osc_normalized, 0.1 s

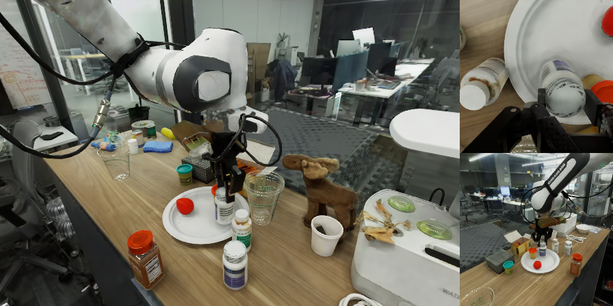R 630 -23 86, -3 0 -100, 34 94 -1, 39. Camera 304 -346 423, 65 61 -45, 68 -74 -2

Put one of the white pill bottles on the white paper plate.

[0.000, 0.000, 0.000, 0.000, 0.000, 0.000, 1.00]
